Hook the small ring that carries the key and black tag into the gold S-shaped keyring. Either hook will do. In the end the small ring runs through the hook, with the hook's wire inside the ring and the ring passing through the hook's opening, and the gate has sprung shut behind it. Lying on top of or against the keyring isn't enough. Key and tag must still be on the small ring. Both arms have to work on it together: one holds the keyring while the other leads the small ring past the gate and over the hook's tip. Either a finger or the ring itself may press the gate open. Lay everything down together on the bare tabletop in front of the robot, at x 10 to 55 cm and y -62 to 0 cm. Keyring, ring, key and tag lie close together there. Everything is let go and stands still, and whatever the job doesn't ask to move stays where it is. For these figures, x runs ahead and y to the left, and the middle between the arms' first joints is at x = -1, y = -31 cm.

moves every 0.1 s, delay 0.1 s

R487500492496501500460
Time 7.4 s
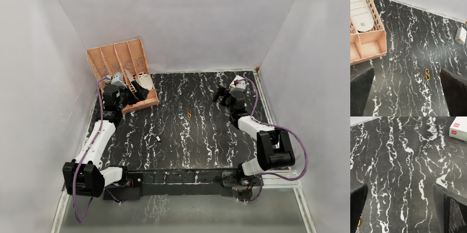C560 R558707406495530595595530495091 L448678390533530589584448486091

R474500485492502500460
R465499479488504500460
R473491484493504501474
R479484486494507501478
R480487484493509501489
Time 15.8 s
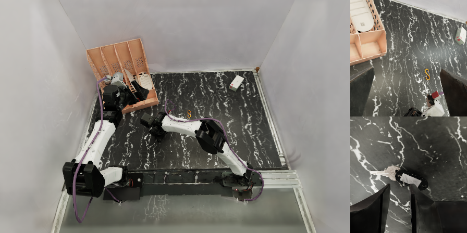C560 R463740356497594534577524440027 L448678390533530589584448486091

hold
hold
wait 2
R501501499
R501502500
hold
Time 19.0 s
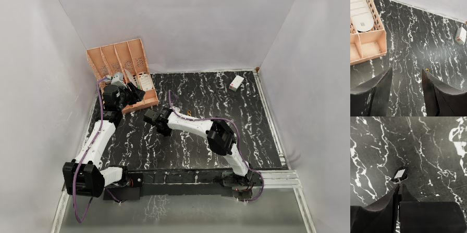C560 R479725356507589544592512462002 L448678390533530589584448486039

R531467520517484500498
R527471518516486500498
R526470519516486501498 L514506499499500503500
R523470521517486502498 L528512498498501507500
R526474519517485502498 L538516498497501509500
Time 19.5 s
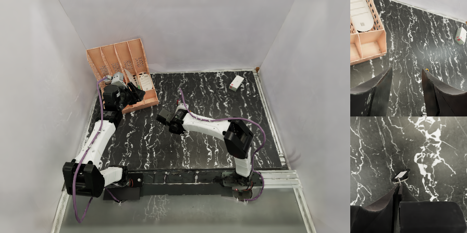C560 R494722359505584554597508479002 L449679390533530589584448486039

R528474519518485502498 L539521499496500511500
R526472520519484503498 L533521502496497513500
R524472521519485503498 L529517503497496514500
R524473521519484504498 L530513504499496514500
R524474522520484504498 L530509506500496514500
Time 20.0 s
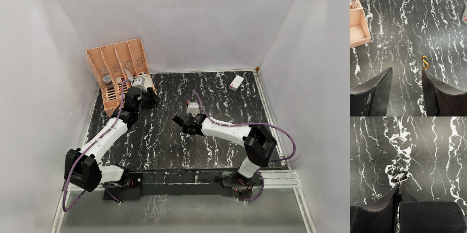C560 R510721361498577564600505497002 L468689387535542584589457485039

R524475520519484504498 L530509506500495513500
R521475519519483505498 L530511507500495513500
R518474519519482507498 L530513506499495513500
R517476517518481507498 L529513506499495512500
R517475517518480507498 L530514506499495512500
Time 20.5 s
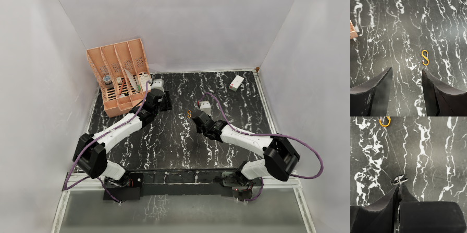C560 R526720365490567574599502511002 L483697387528550582595471485039

R516474517519479507498 L530516506499495512500
R515474517519478507498 L529517505498495511500
R508474515520478508498 L529519505498495511500
R500473513520477508498 L528521505497494511500
R493473511520476508498 L526522506498494511500
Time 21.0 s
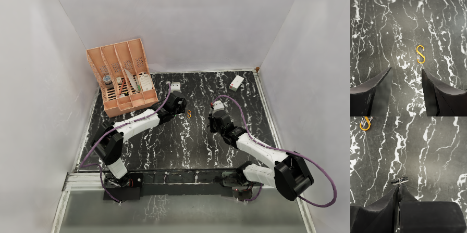C560 R540720368478558579597501525002 L498706387521557580598484486039

R489473510521476508498 L524526506497494511500
R487471510522476508498 L521529506497494512500
R485471509522477508498 L518528506497494511500
R483469509520481508498 L511518505499495509500
R483468509517485507498 L506515505500496506500
